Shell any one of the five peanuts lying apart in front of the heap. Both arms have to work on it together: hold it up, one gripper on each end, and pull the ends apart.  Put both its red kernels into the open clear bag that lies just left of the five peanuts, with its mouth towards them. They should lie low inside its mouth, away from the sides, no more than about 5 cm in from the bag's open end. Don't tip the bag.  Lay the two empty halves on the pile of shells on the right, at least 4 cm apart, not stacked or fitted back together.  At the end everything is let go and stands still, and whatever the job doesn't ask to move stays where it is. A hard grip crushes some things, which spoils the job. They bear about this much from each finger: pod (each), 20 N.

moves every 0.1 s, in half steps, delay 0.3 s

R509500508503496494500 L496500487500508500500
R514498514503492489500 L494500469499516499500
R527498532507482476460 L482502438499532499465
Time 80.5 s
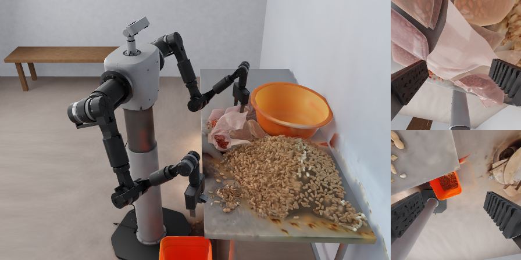C535 R501801527504600498467500406080e433783541 L567792728494600501535503406080e508778730

R539498549511472463460 L473504413497548497465
R548500563515466456461 L464504390497560497480e484510490
R555502573516464452480e444534529 L458506376499566499495e490508493
R552504578516462449491e435534529 L457506375499570499500
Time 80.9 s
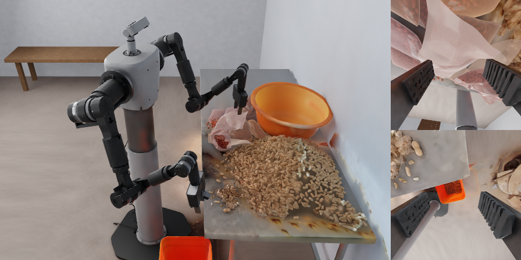C535 R509800536526596509486513402041e428787545 L562792714495600502509503400049e506779727

R547504578516460449500 L457506372497570497500
R527504584518462450500 L454506369497568497500
R509506595518462450500 L454504369499570499500e520484488
R482508608519460452500 L455504371497570500500e535476492
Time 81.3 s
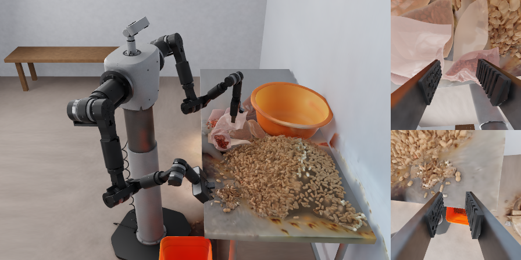C535 R521799550553580529519522404028e418793552 L555794692498600503466502406045e505779724

R464506615519460452500 L461504379497568497500
R454506620516462452500 L460510378499566499500
R450506624518460453500 L457514375497566500500e538456472
R455504613516464457500 L460530386497560500500e544456481
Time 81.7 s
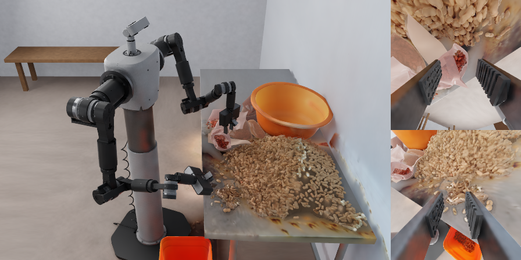C535 R520798572566549556555519419028e403799563 L545796666500600502425501434045e508775720

R462504597515468462500 L470542399500556497500
R473502568511478474500 L475556420501542499500
R484502543507486487500 L475562434500530500500
R492500520501494493500 L482556461499518501500e506490491
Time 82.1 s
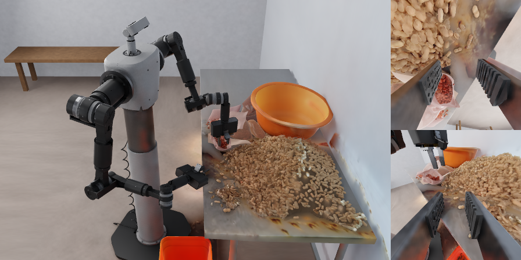C535 R511798597559518579579503439028e392801573 L537804639501600501403501477045e512768714

R497500506 L490544479500508503500e507494501
L500528492
L497514494
L497504497
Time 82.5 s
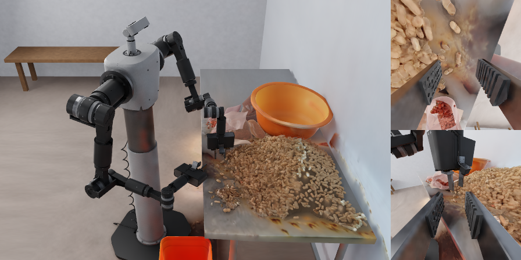C535 R510798601557513581582501443028e391801576 L533814632500600500401500488045e513766711

hold
hold
L499498496
L499498496
